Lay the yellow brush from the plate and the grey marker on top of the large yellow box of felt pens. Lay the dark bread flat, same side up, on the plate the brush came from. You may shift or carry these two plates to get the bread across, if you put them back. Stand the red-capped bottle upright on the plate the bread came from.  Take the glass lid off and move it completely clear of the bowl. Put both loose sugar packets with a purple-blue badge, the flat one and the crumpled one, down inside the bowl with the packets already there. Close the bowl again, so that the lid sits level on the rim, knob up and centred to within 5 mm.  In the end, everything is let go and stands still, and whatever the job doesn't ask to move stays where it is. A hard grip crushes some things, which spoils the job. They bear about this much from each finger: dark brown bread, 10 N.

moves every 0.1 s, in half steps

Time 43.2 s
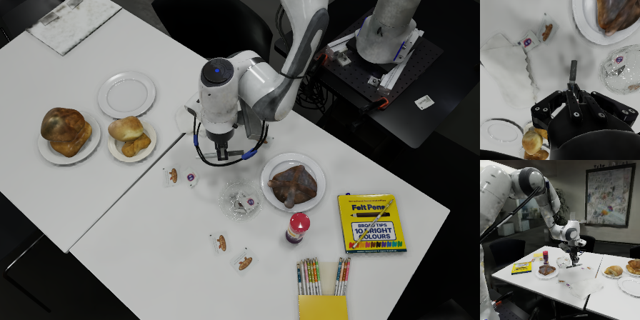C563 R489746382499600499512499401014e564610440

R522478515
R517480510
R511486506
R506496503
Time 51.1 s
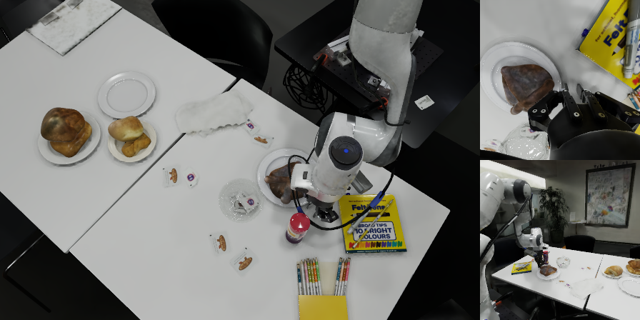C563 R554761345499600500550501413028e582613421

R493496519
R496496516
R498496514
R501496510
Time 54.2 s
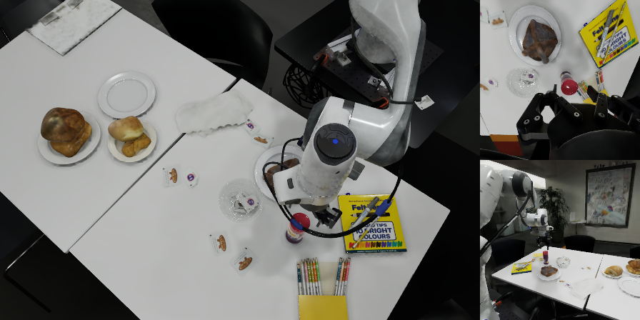C563 R541727329502600500579498439076e581606428

R483514480
R484508484
R486508486
R489512489
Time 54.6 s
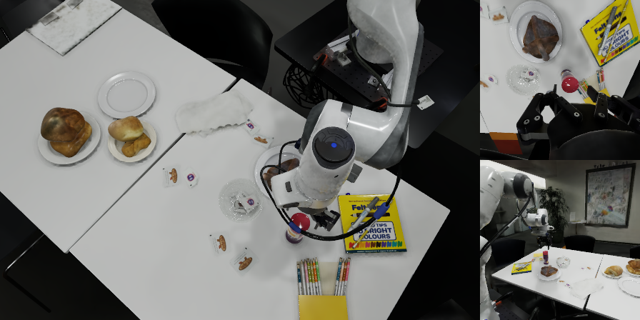C563 R540727328501600500580499440076e580608427

R493514491
R497512494
R501506496
hold
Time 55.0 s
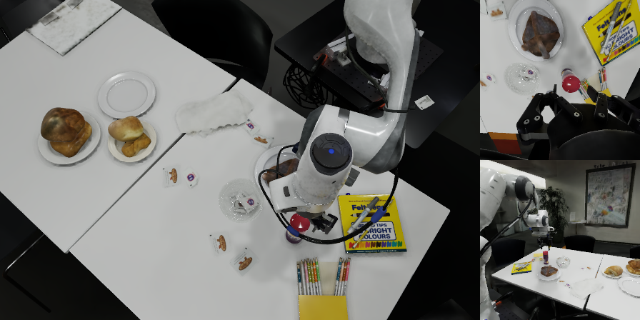C563 R539729327500600500580500441076e579610425

R502496500
R502494502
R501496504
R501496504
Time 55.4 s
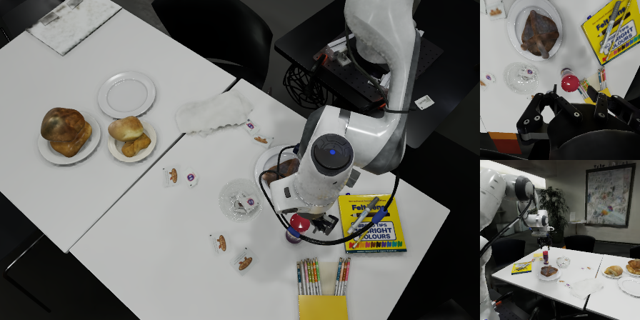C563 R539729326500600500580500441076e579610425

R499496506
R499496506
R499496506
R499496506
R498518502
R497540496
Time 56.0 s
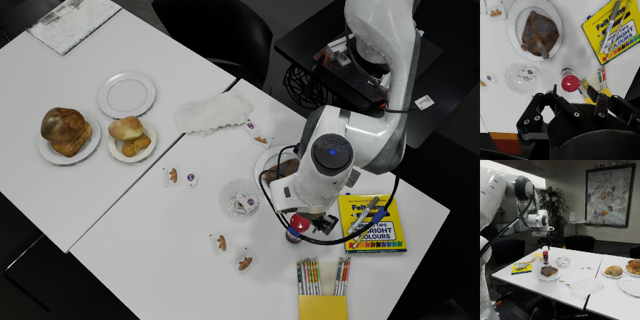C563 R539729326500600500580500440076e579610425

R498558498
R502572498
R501570496
R501560494
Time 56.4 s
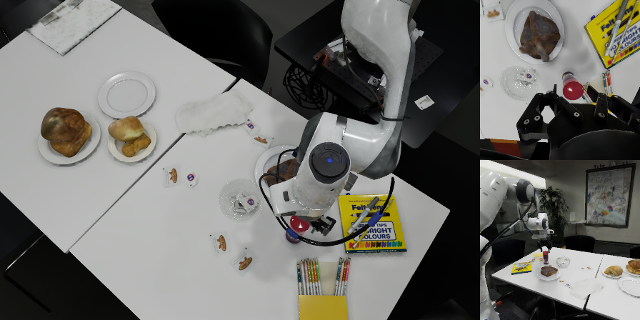C563 R540736328501600503580501440076e579613423

R499548492494500501500
R501536494494500501500
R501526492494500501500
R501520492494500501500
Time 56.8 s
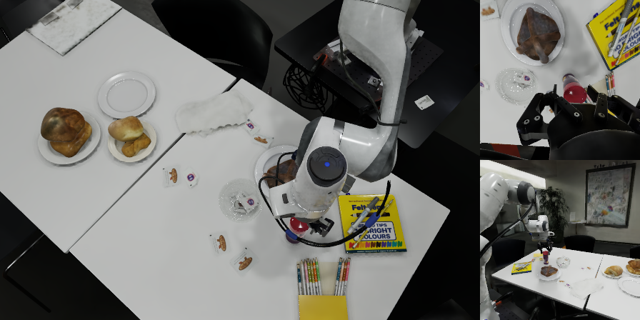C563 R540740329501600503580501440076e578614423

R499516490494500501500
R499516490494500501500
R499516490494500501500
R499516490494500501500
R499514492494500501460
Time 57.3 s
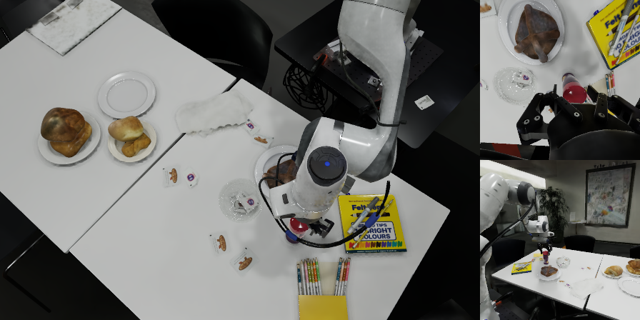C563 R540741328500600502580501440074e578615422

R501510496496500501460
R500504498498500500460
R500500500500500500460
R500498500500500500460
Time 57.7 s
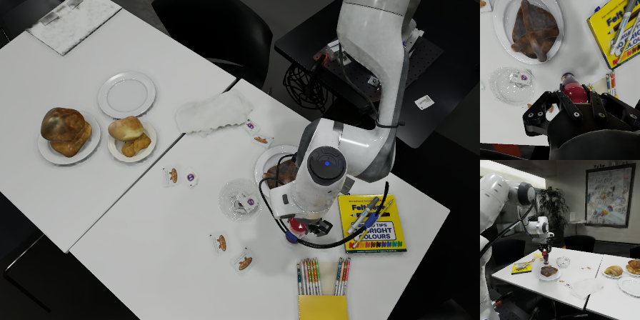C563 R540742328500600500580500440050e577615422

R498498500500500500460
R501476504500500500460
R503456508500500500460
R503420508
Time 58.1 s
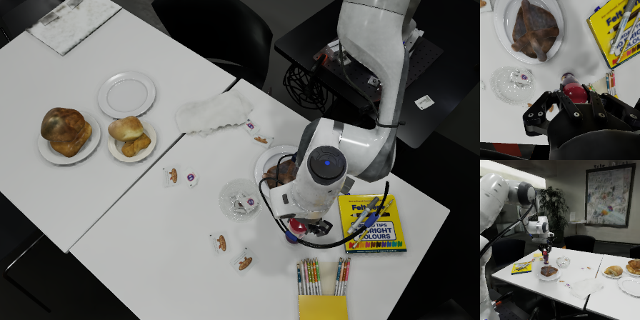C563 R540741327500600500580500440050e578614423

R505386511
R507384511
R511392511
R514428514505500495490
